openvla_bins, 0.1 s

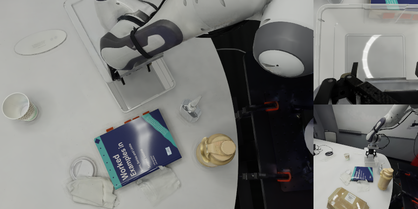R -68 -91 1065, 15 52 84, -88 46 -13, 88. Camera 1130, 0 -21 -98

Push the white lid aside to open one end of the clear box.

128 128 128 128 128 128 255
